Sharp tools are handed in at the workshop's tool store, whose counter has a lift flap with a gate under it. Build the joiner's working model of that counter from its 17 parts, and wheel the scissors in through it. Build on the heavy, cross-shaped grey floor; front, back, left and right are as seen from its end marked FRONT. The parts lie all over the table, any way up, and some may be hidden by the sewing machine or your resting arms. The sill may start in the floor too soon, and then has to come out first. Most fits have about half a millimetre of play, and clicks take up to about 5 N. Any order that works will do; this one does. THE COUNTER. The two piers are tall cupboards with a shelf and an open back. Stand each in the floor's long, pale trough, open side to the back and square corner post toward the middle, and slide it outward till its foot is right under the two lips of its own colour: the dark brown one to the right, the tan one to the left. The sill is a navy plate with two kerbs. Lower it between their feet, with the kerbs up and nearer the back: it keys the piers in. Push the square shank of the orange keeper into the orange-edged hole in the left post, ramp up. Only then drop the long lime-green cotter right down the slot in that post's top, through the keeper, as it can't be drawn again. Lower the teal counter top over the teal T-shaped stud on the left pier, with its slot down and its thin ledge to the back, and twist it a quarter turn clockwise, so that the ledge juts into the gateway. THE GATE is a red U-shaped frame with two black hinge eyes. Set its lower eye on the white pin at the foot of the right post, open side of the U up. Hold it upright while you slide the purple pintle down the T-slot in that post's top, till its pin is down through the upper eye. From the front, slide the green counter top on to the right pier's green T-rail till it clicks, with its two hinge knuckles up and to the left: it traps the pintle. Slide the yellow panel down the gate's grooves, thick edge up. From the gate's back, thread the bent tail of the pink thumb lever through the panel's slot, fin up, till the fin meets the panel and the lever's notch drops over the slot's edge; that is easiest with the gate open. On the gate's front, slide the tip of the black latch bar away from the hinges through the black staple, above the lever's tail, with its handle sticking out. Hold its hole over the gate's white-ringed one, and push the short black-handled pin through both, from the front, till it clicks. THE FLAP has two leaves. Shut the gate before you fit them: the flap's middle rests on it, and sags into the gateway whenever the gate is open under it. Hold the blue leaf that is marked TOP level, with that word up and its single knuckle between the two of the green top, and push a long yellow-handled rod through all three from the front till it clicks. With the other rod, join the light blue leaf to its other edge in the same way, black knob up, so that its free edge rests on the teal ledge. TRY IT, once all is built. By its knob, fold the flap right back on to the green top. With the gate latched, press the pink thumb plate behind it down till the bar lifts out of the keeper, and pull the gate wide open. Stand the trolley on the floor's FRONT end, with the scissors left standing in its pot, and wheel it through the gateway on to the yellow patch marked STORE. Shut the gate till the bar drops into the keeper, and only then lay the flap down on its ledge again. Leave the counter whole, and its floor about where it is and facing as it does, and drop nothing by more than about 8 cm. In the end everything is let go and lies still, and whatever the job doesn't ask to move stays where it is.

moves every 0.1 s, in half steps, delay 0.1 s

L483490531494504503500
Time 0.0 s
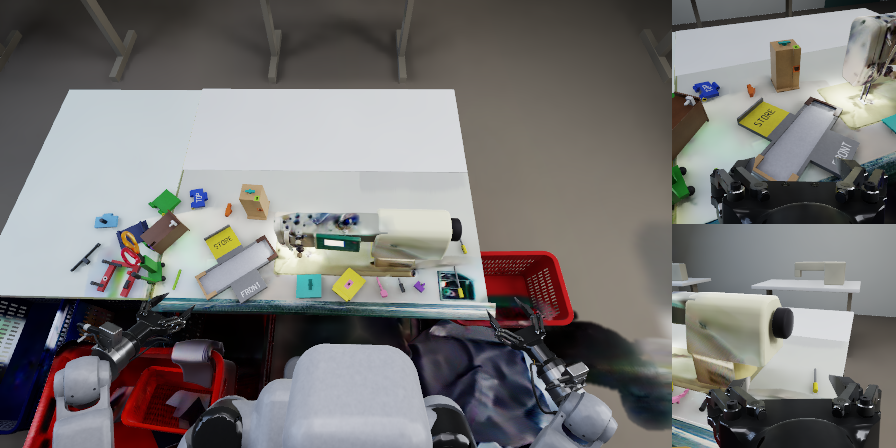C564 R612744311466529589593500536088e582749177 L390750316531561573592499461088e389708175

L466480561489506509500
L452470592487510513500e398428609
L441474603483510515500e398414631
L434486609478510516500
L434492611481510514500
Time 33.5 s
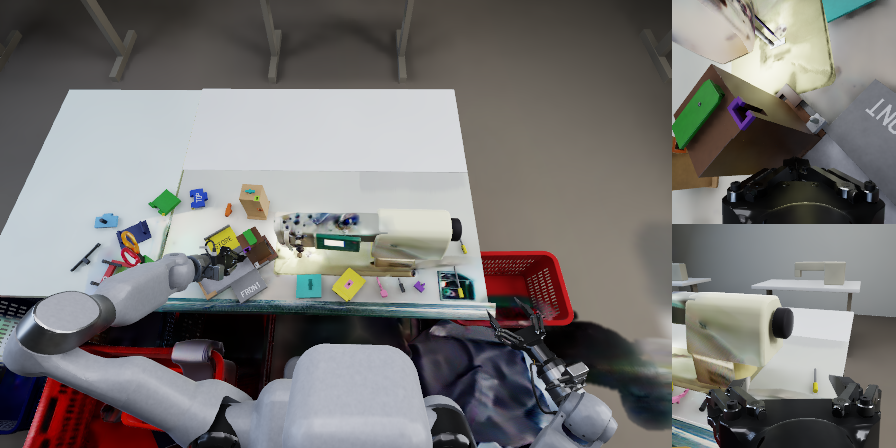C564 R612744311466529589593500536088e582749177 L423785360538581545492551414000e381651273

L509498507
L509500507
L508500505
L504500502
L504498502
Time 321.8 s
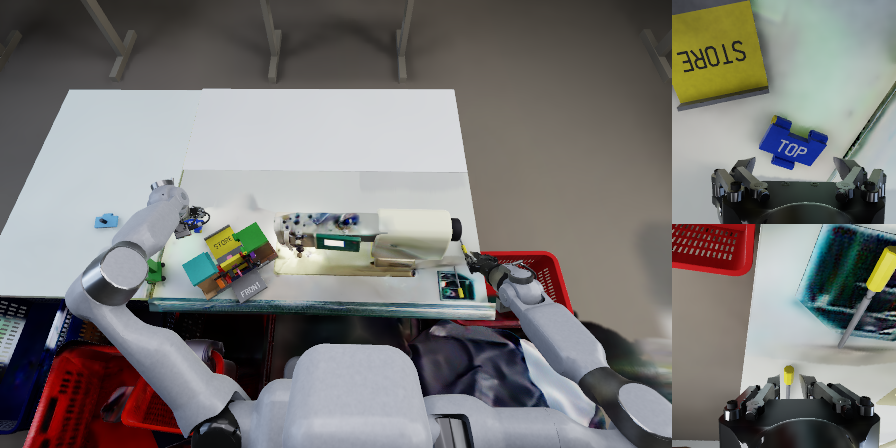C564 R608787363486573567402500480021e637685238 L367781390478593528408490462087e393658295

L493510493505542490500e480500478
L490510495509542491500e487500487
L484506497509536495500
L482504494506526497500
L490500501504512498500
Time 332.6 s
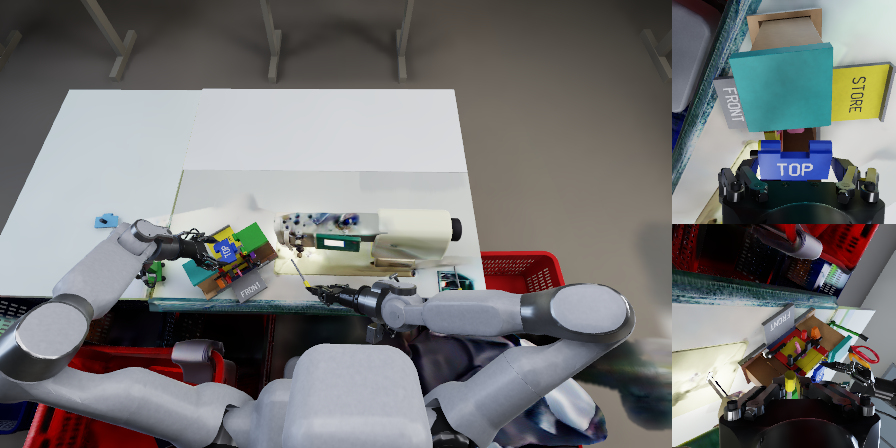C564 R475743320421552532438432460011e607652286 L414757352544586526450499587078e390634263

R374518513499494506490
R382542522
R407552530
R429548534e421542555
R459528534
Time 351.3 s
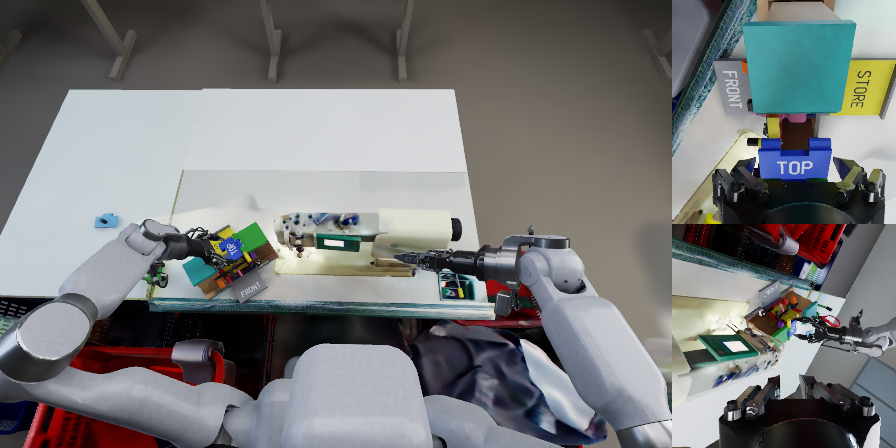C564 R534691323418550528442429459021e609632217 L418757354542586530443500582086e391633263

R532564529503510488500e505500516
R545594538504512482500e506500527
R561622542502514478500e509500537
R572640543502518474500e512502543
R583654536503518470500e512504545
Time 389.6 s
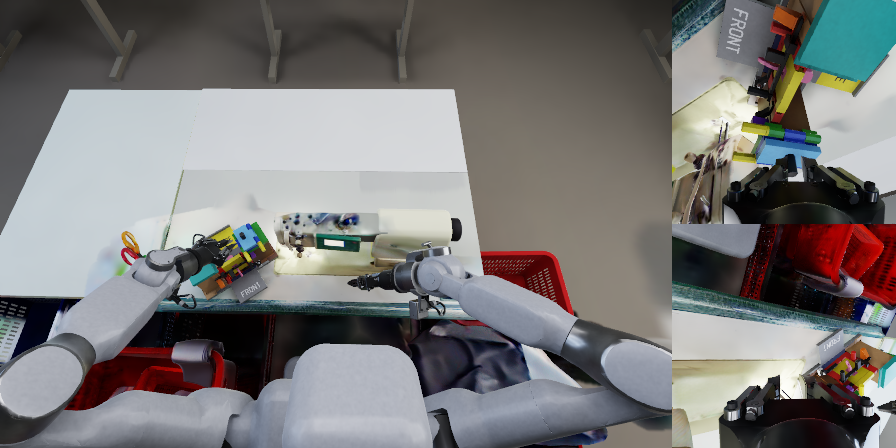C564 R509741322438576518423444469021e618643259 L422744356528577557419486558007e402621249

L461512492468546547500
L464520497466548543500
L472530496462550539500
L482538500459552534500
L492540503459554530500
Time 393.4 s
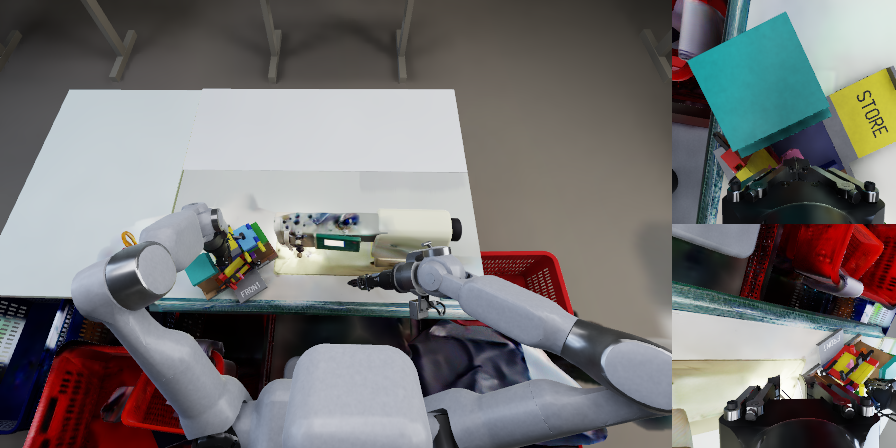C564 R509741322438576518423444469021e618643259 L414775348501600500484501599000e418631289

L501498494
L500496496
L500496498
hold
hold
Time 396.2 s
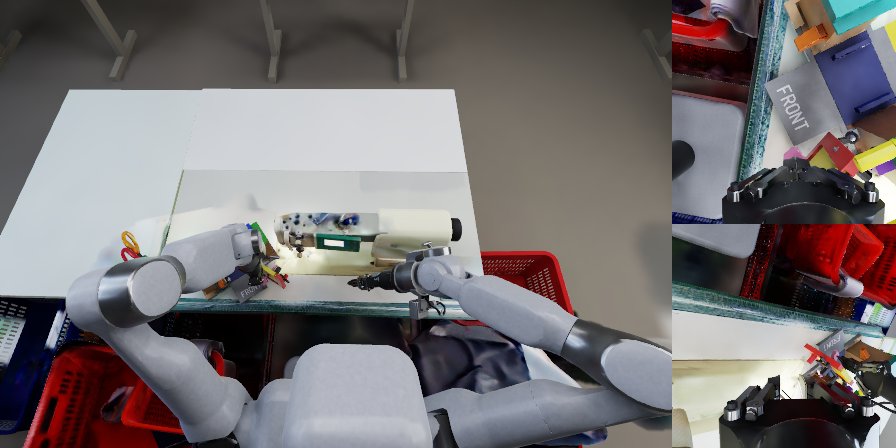C564 R509741322438576518423444469021e618643259 L440774334501600500483500599000e423624284

L502504498
hold
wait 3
L498484498
L498466496
L484446497504496500500
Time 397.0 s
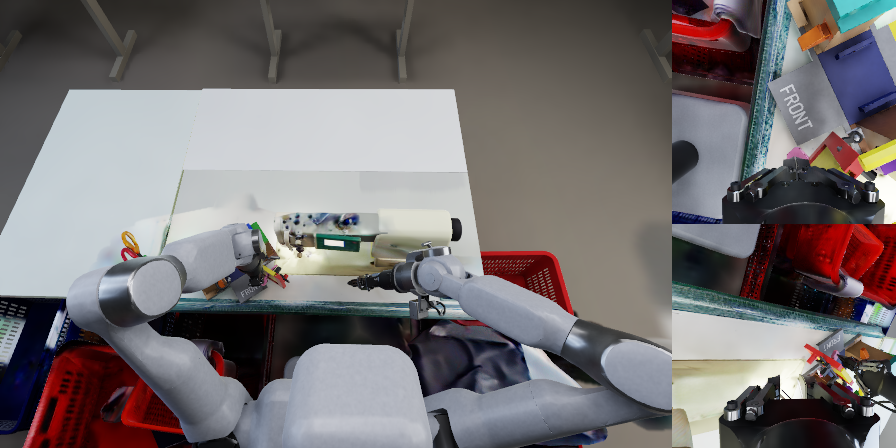C564 R509741322438576518423444469021e618643259 L440773333501600499484501599000e422624282

L469436491506492501500e474472431
L440424493508478499534e462470410
L418414499510464497534
L401416503510458495527
L395422505512458495509
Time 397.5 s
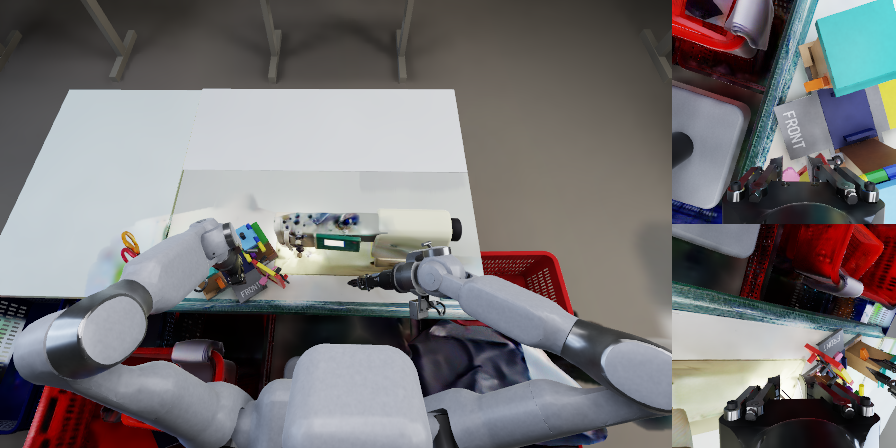C564 R509741322438576518423444469021e618643259 L427756331502600503467498594029e416618265

L385440508512458495500
L379454505511458493500
L373474503511456493500e473506461
L371484503511456493500e474510474
L371492501509458493500
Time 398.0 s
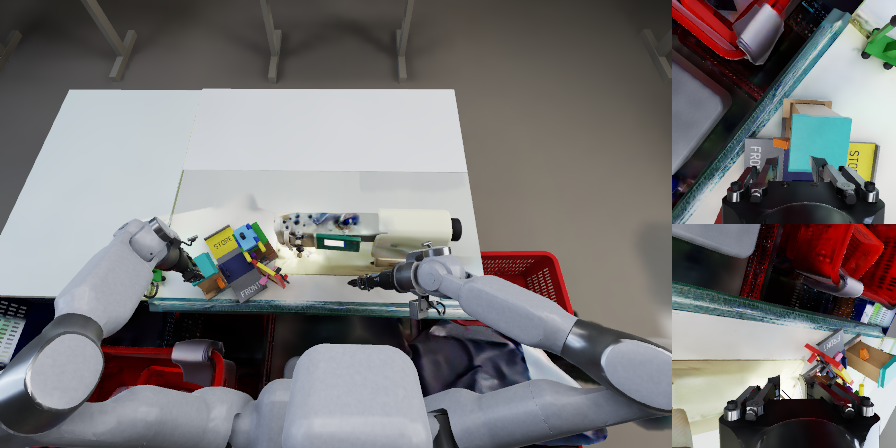C564 R509741322438576518423444469021e618643259 L398746331504599512435493576033e408618250

L371494503509458491500
L369500502509458491500
L367506502509458491500
L371514501509458491500
L371520501509458491500
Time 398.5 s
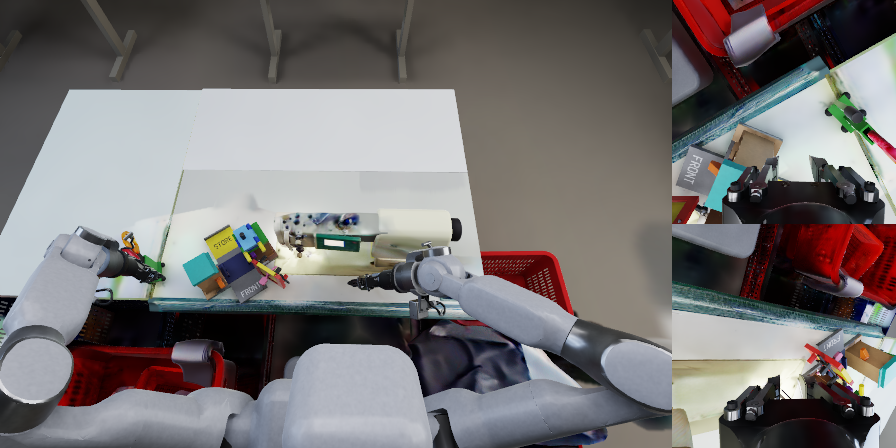C564 R509741322438576518423444469021e618643259 L367747332506598521412496547033e397624248

L396522499505468490500e462534517
L416520496503474492500e472528520
L454510500502486498500
L482504496
hold
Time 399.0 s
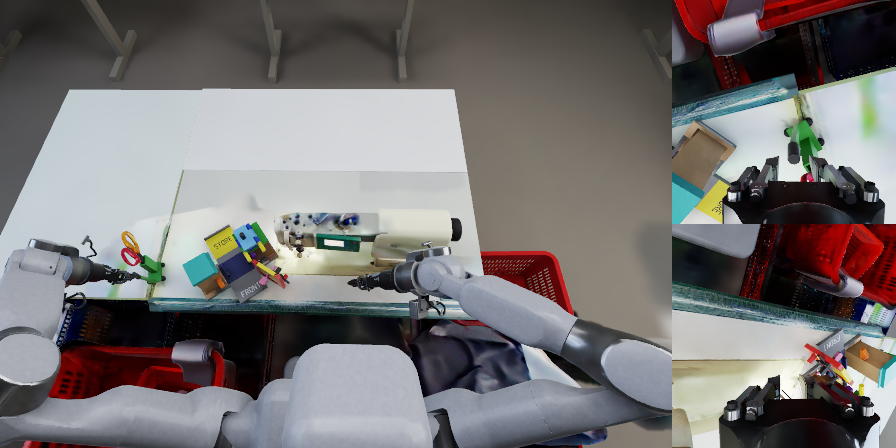C564 R509741322438576518423444469021e618643259 L347751332507596526404500526033e389632250

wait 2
L502514504
L501526508
L507540509
L507542511
L507536509
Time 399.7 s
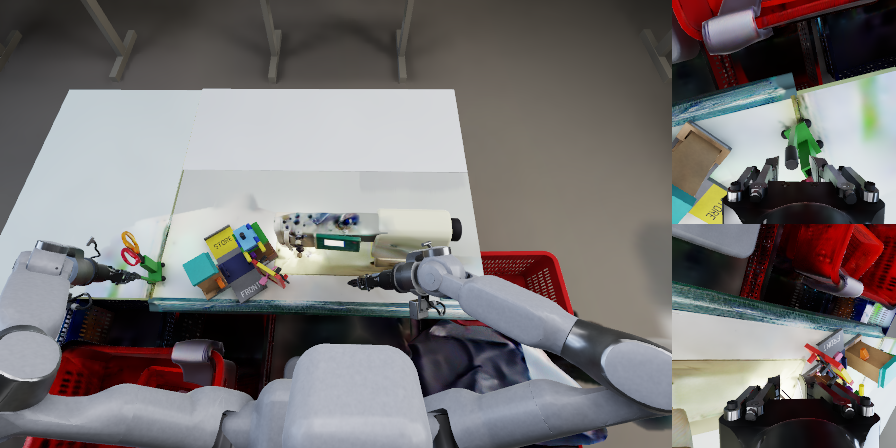C564 R509741322438576518423444469021e618643259 L347756333506596526403499526033e387633252

L505528507
L504514504
L504506502
L502500502
L502500502
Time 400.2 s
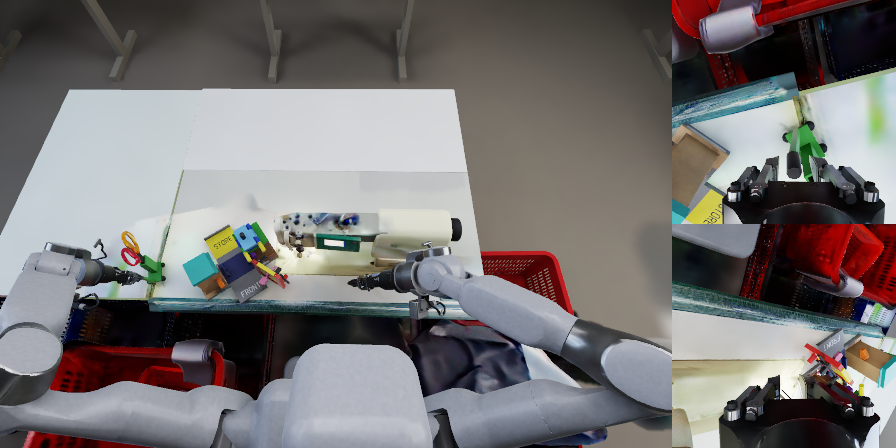C564 R509741322438576518423444469021e618643259 L348760334506596526403499526033e385636253

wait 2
L502502502500500498466
L502502502500500498466
L500500500500500500477
L500500500500500500485
L500500500500500500485
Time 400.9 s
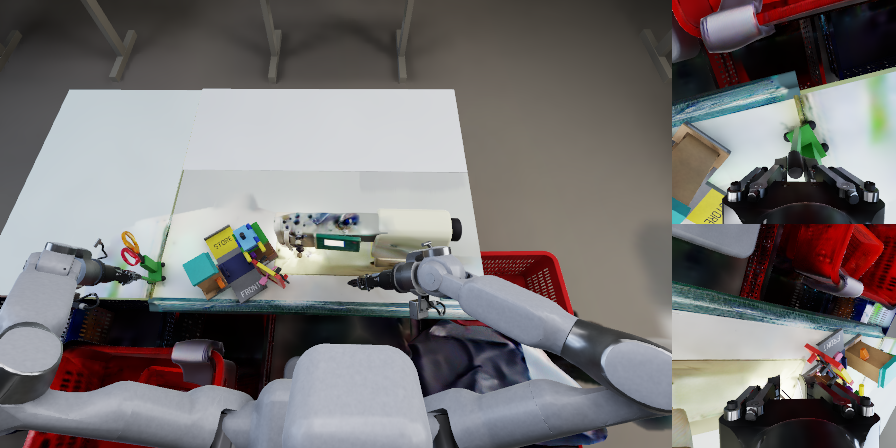C564 R509741322438576518423444469021e618643259 L348761334507596526403500526016e385635253

L500500500500500500485
L500482500
L500464500
L496438478
L492420455
L492414435
L496416429
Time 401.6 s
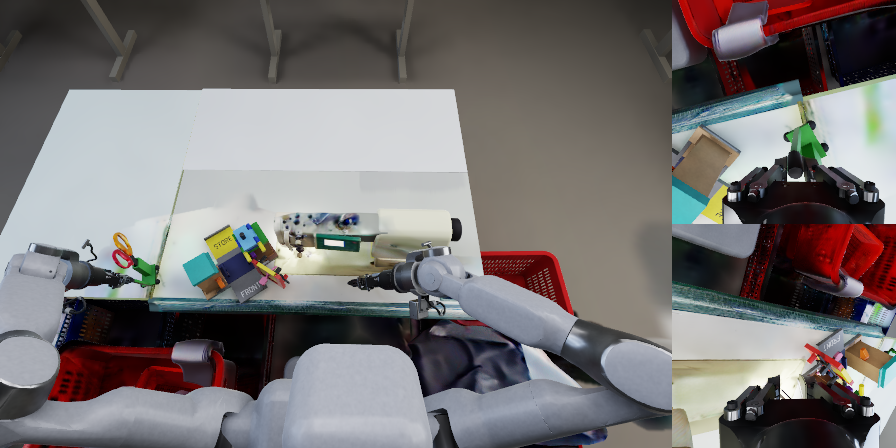C564 R509741322438576518423444469021e618643259 L348750327508597525404501526016e391629248

L514424429502498502490
L532430431502494502490
L566448438502492500490
L583462445502488498490
L598478455502488498490e589462450
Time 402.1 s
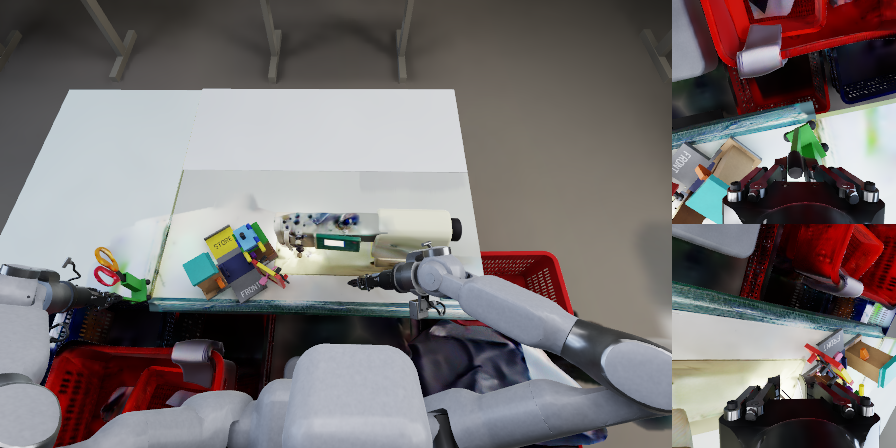C564 R509741322438576518423444469021e618643259 L357734310505597525402500522016e406618232

L600486461502488500490e592466456
L604492465500490500490
L605492469500490500490
L608490484502490500490
L609490494502490500490
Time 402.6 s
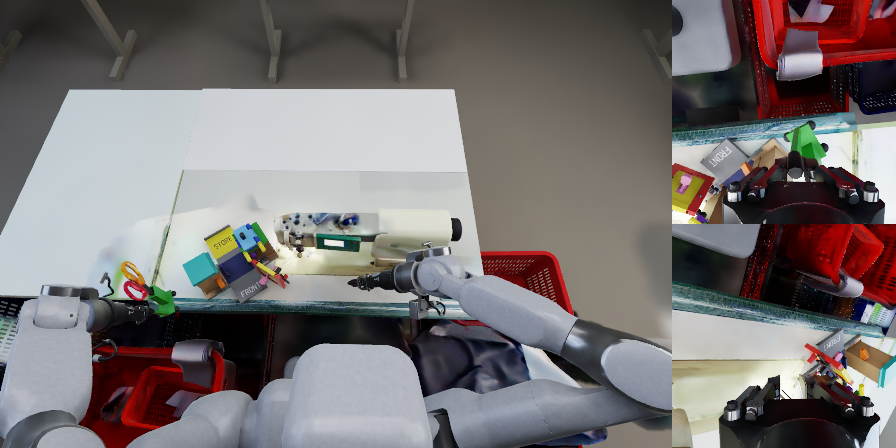C564 R509741322438576518423444469021e618643259 L382731301503596526401500510016e428611222

L608490506500490500490
L605490513500490502490e565500472
L602490525500490502490e554502475
L604488531502492500490
L593490532502492502490
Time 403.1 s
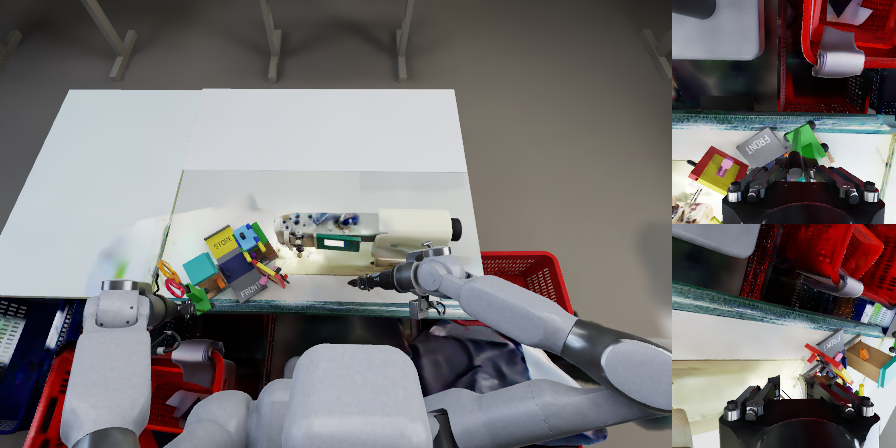C564 R509741322438576518423444469021e618643259 L409729305501596527400501499016e445610217

L582496529498492504490e509504487
L579506533498496502490e490500501
L578508543502498502490
L556536551
L537562560e473484598
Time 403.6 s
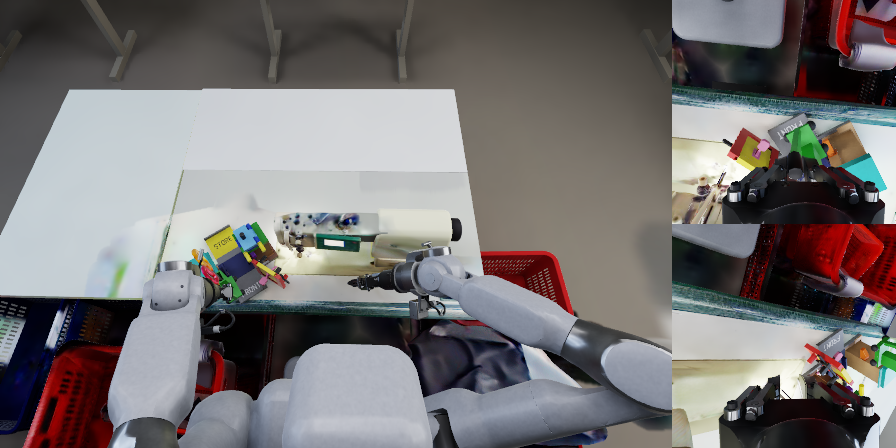C564 R509741322438576518423444469021e618643259 L430730315498596527400501491016e450609220

L515574552e443488603
L510572543
L502560524
L499548508e434508544
L498544502e415512531
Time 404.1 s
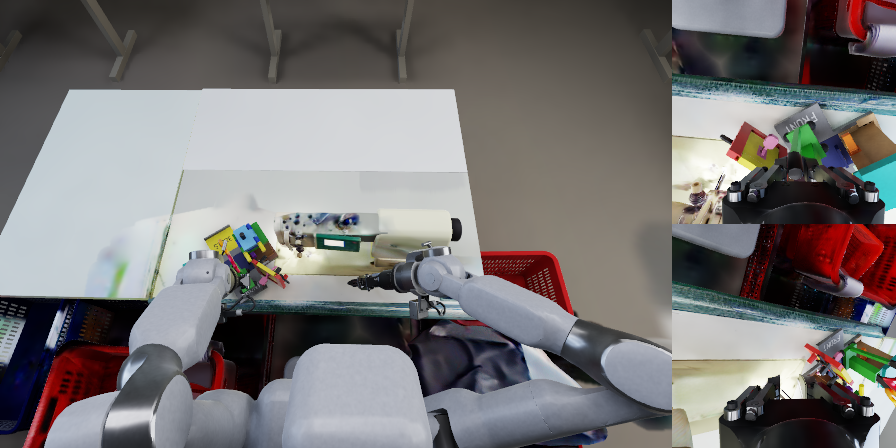C564 R509741322438576518423444469021e618643259 L432747325497596527400499492016e442608242

L508544501
L504536500
L500528500e442516521
L498514502e445514507
L506504503
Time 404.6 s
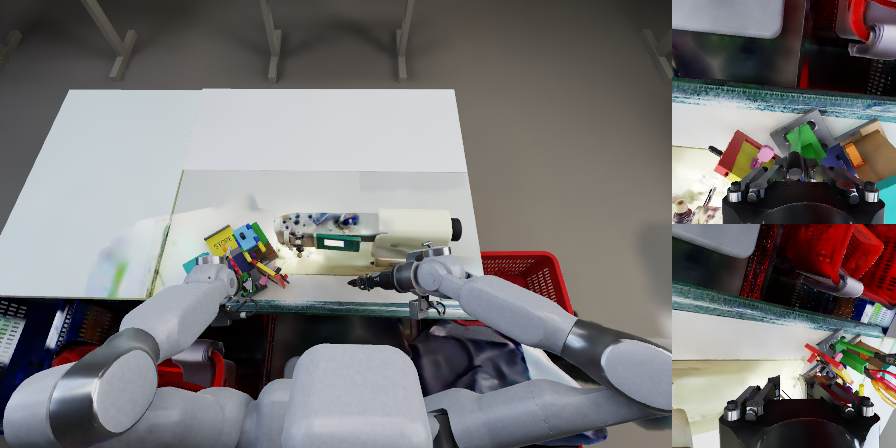C564 R509741322438576518423444469021e618643259 L432756325497596526400499491016e428610249

hold
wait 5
L500502500
L500506500
L500510498e470510503
L500510496e464512503
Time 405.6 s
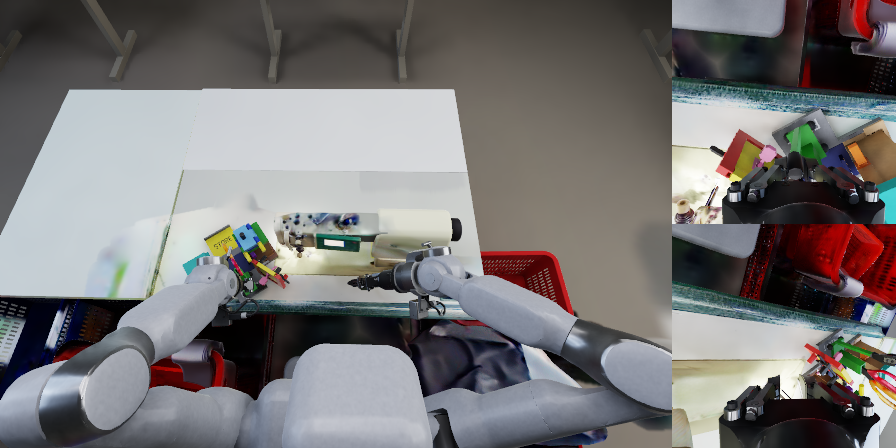C564 R509741322438576518423444469021e618643259 L432756325497596527400499492016e425611250

L504510498
L502510498
L498506498
L498504496
L500504496
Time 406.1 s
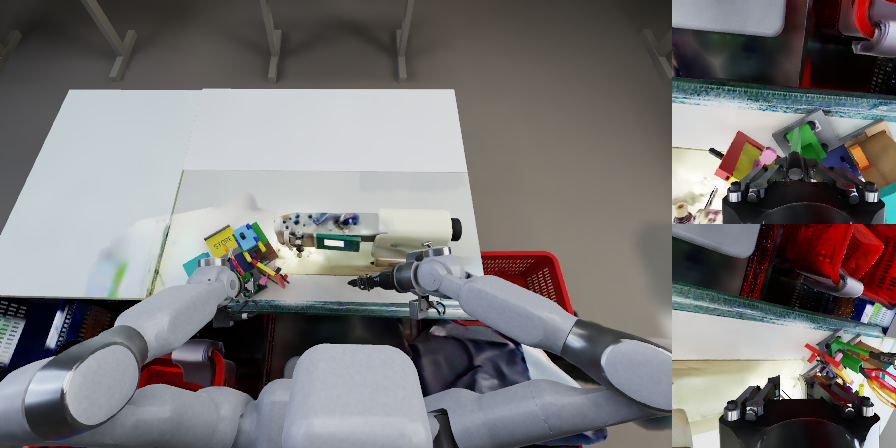C564 R509741322438576518423444469021e618643259 L433758325497596527400499492016e420613251

L500502496
L500502496
L500502496
L500502496
L500502496
L500502496
L491502509
L482500520
L475500532
L470498540
L466500543
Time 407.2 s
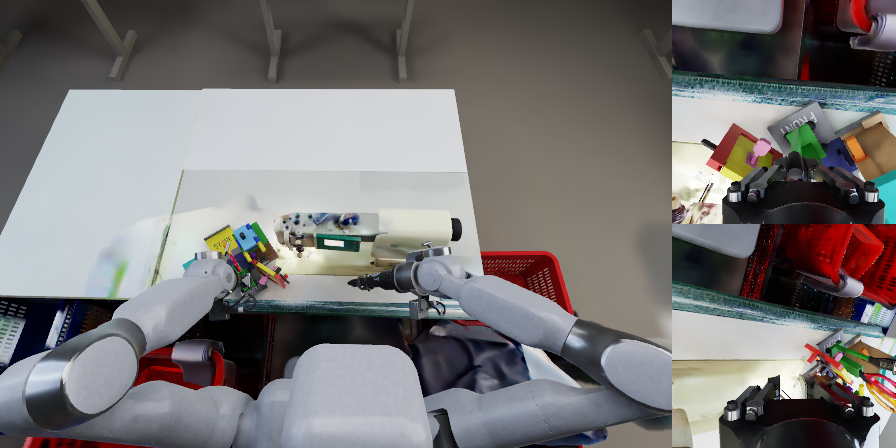C564 R509741322438576518423444469021e618643259 L430758330498596527400500492016e419614254

L466500543
L466500543
L466500543
L466500545
L466500543
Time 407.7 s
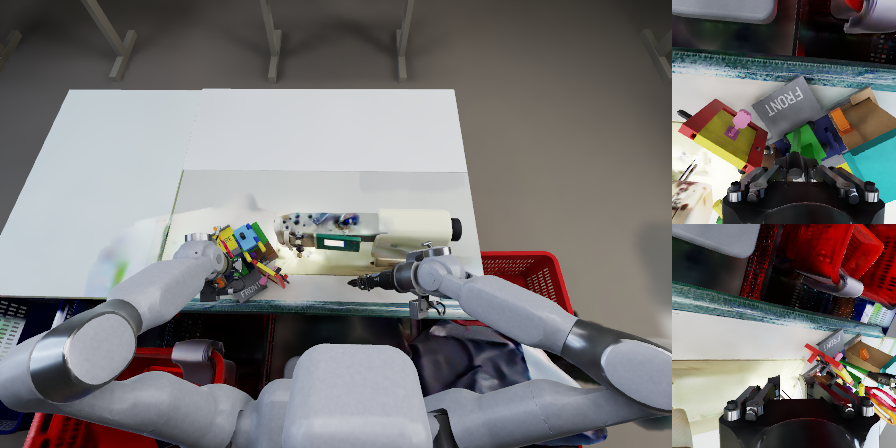C564 R509741322438576518423444469021e618643259 L422758340498596527400500492016e415616260

L466500543
L466500543
L464500545
L466500543
L466500543
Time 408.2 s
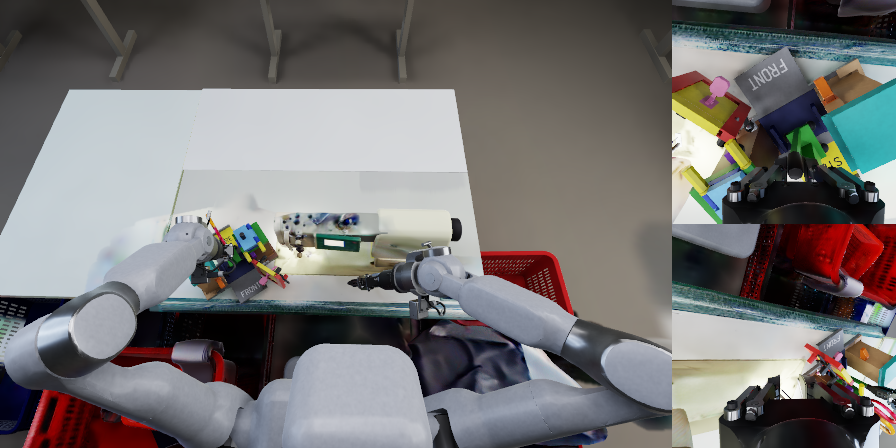C564 R509741322438576518423444469021e618643259 L415758351498596527400500492016e413620267

L466500543
L466500543e509510531
L466500543e515508533
L471500536
L475500528
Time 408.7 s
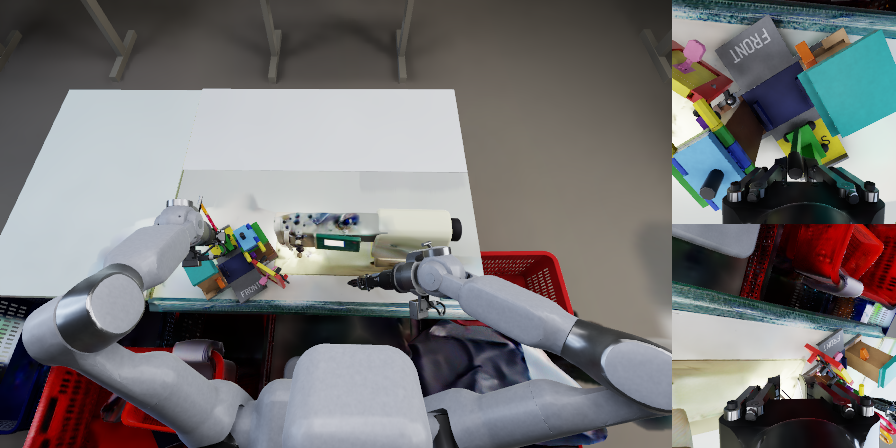C564 R509741322438576518423444469021e618643259 L408758362498596527400500492016e413623274

L485498515
L491500505e510498505
Le510496503
L496500500
hold
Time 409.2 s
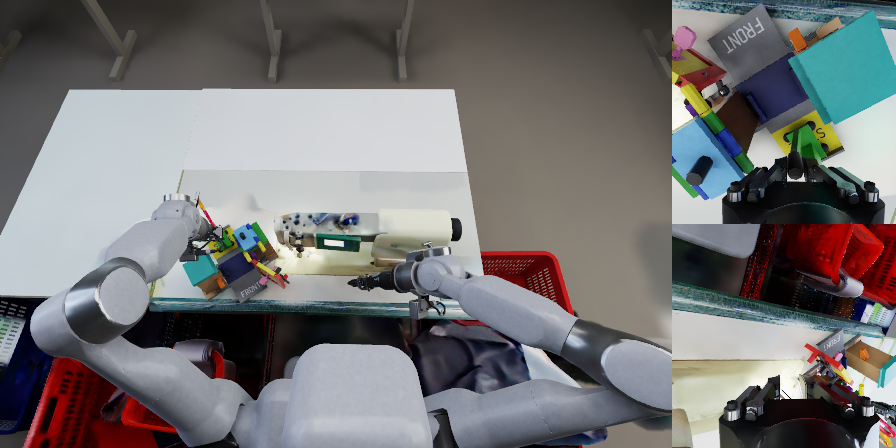C564 R509741322438576518423444469021e618643259 L406758364498596527400500492016e414624276

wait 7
L500498500502500500514
L500498500502500500510
L500498500500500500508
L504496504e510496501
L504496504e510496501
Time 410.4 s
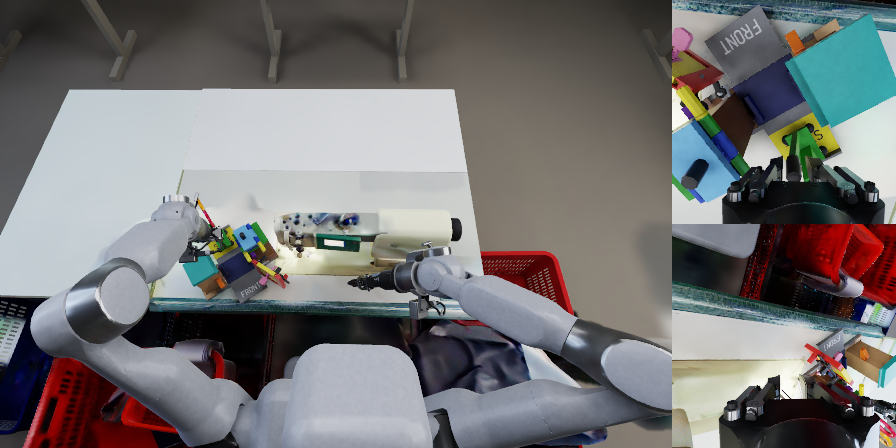C564 R509741322438576518423444469021e618643259 L405758364497596527400499492025e414624276

hold
hold
hold
L500482496
L501466490
L507446487504498498500
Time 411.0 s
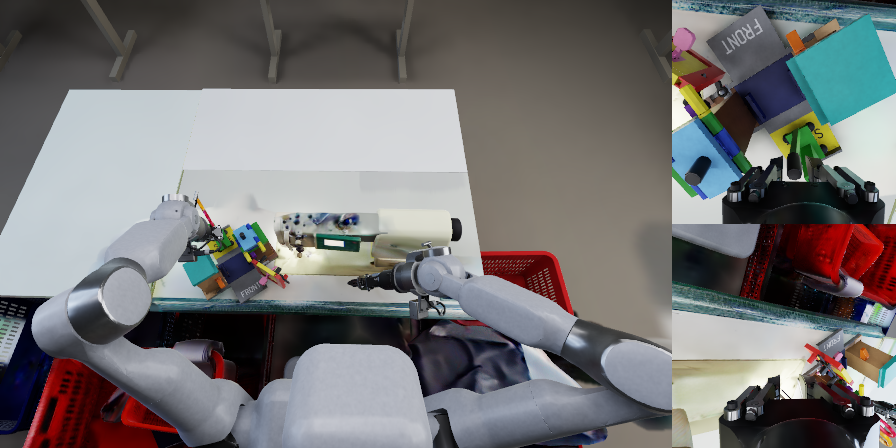C564 R509741322438576518423444469021e618643259 L405756363497596527400500492025e416622275

L512440483506496499500e534464453
L545442470521482494507e547452422
L574448458535468491507
L586472441527464490500
L580490441515462491500e526478432
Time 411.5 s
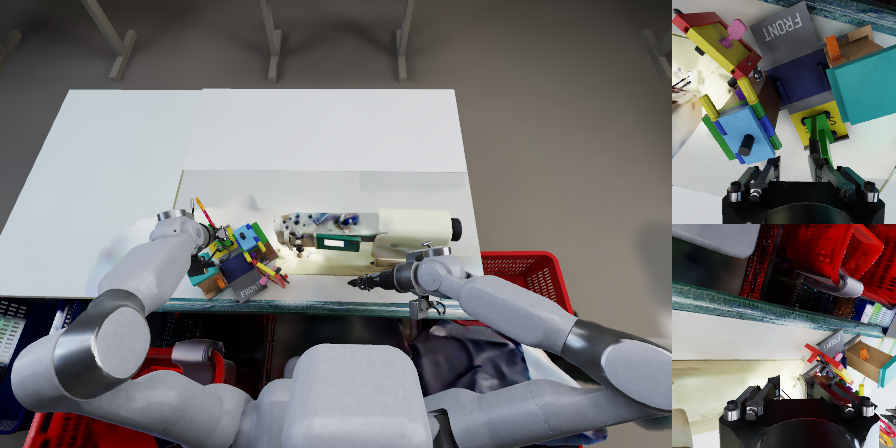C564 R509741322438576518423444469021e618643259 L415742358496590543404508475031e424613259

L572502454507462493500e511490463
L574508460501464492500
L565520466494462495500
L559528469490462497500e505506535
L553550471480458498500e488520571
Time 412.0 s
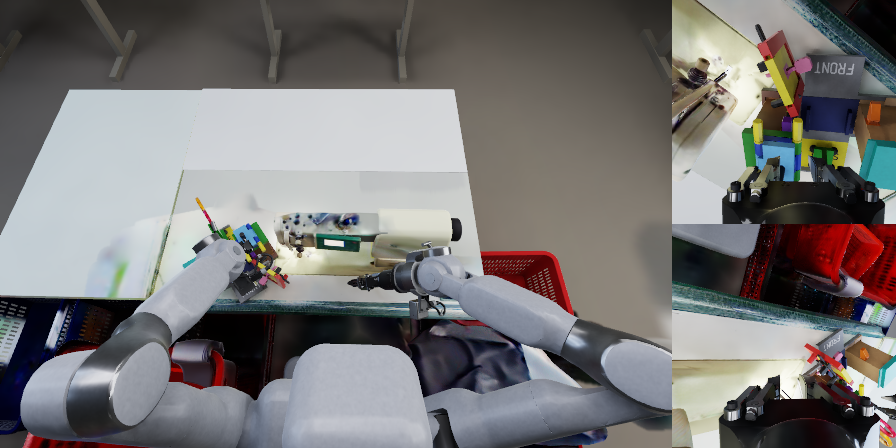C564 R509741322438576518423444469021e618643259 L431743348484589543421515440031e432610254

L557564473472454494500
L548558484472462496500
L535550489474470498500e492538592
L518528498486484501500e477528556
L514514503
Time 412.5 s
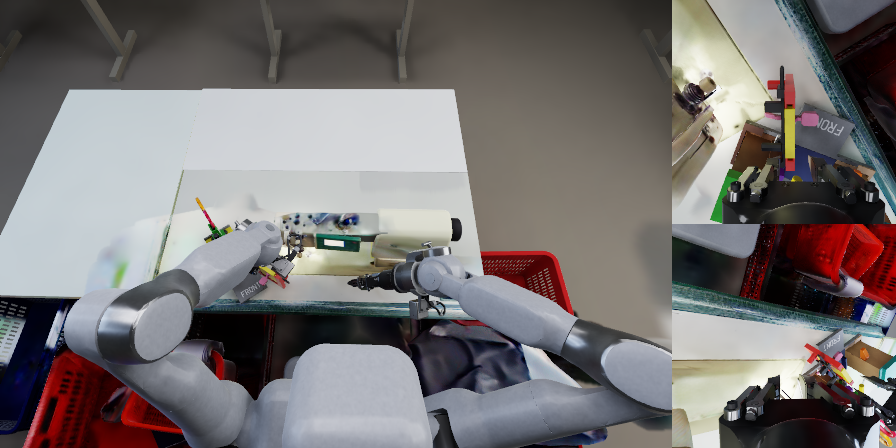C564 R509741322438576518423444469021e618643259 L440756342476596516447501415031e432616273

L504504500
hold
hold
hold
hold
hold
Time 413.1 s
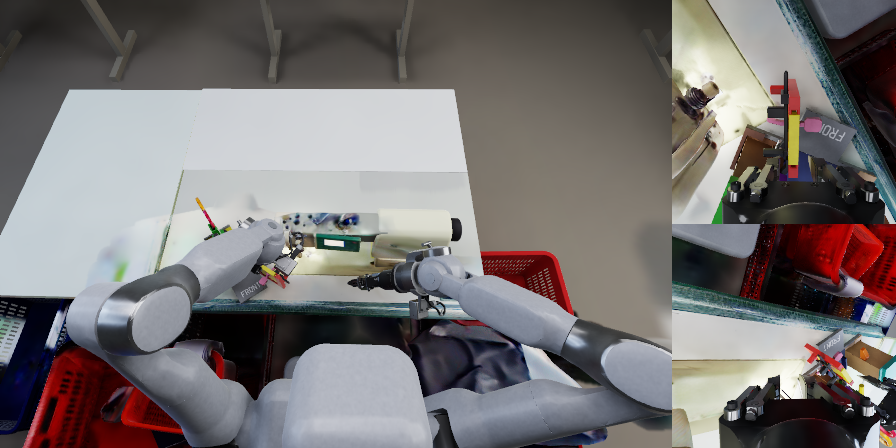C564 R509741322438576518423444469021e618643259 L441757342476596515448500415031e430618275

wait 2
L500506502
L498514502
L496522504e462520519
L494526503500502498500e454524522
L500524498
L498516500
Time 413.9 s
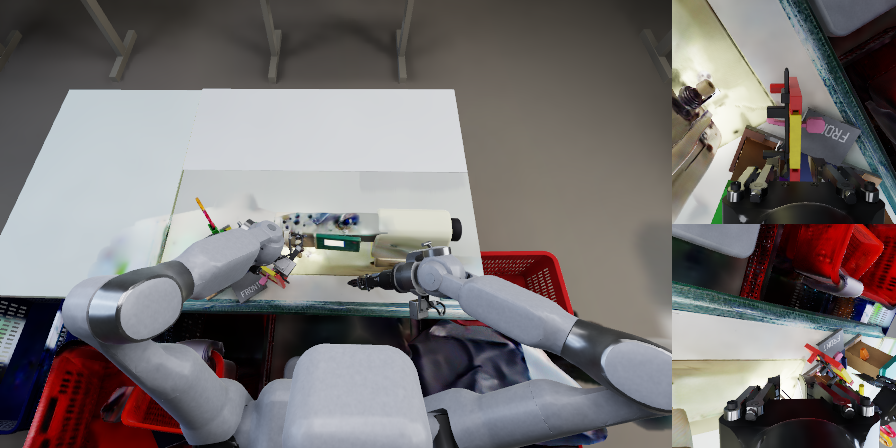C564 R509741322438576518423444469021e618643259 L440761343476596516447501415031e425621279

L498510498
L498504498e488508505
Le488506503
hold
L500502498500500500468
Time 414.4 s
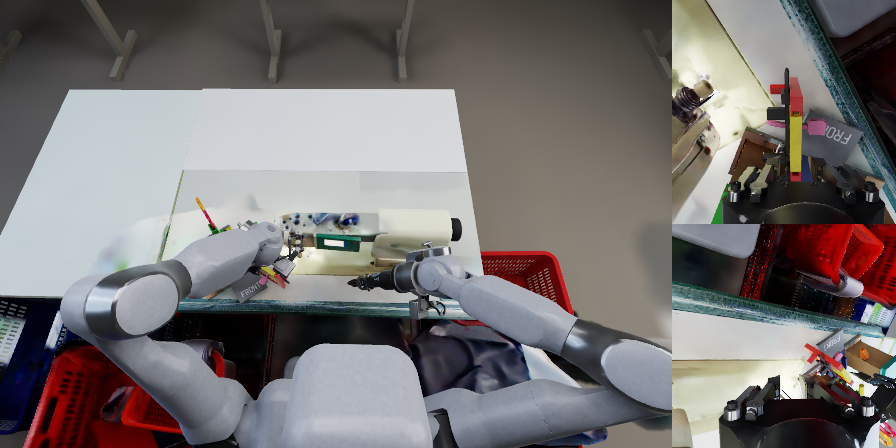C564 R509741322438576518423444469021e618643259 L440762343477596516447501415031e423622280

L500502498500500500468
L500502498500500500479
L500500498500500500489e490504503
L500500498500500500489e490504503
L500502500500500500489
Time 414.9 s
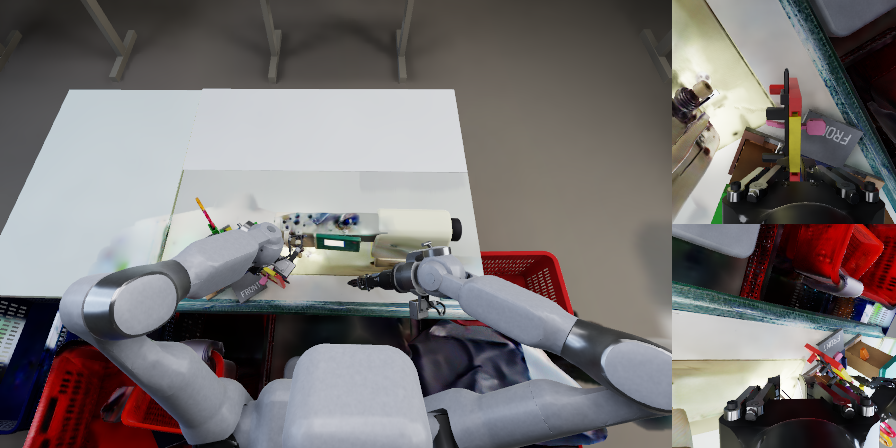C564 R509741322438576518423444469021e618643259 L440762343477596516447501415012e422622280

hold
L492500495498518500490
L487500491498538500490
L481500488500548500490
L477500490502552500490
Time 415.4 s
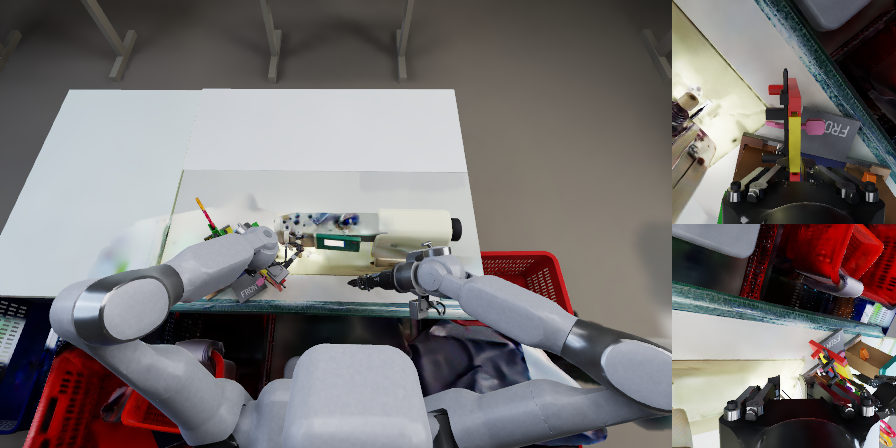C564 R509741322438576518423444469021e618643259 L438762342479596519432500427012e419622277

L477500492502552498490
L476500494500550498490
L478500496500546498490
L480500498502544498490
L480500500502542498490
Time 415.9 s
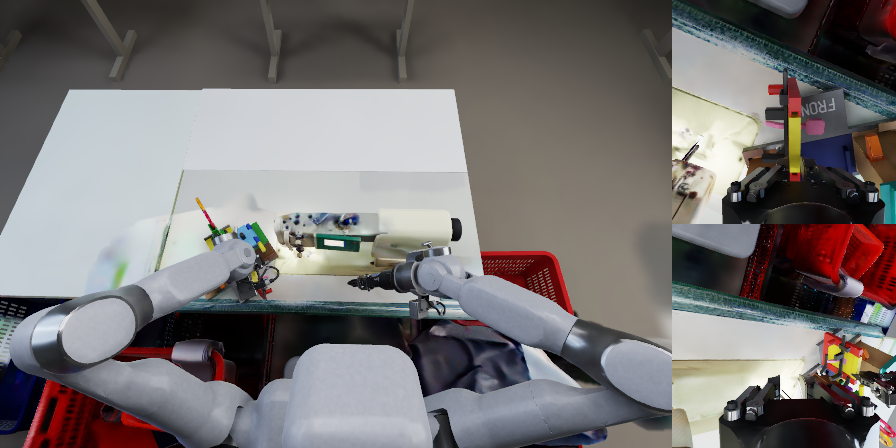C564 R509741322438576518423444469021e618643259 L433762341490596526406499466012e409622268

L482500502500540498490
L482500502500538498490
L482500504500538498490
L483500507500538498490
L485500507500536498490
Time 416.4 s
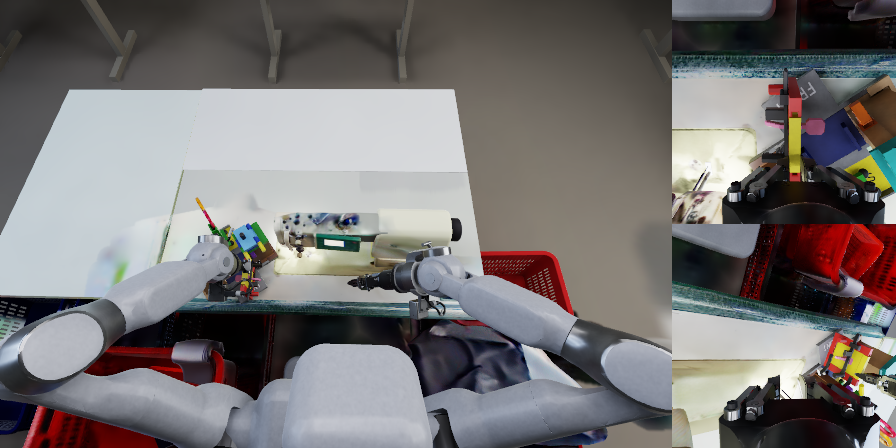C564 R509741322438576518423444469021e618643259 L428762342501596528400499505012e399626262

L485500509500534498490e479512488
L485500509500534498490e491506493
L487500509500532498490
L487500509500532498490
L489500511500532498490e509496509
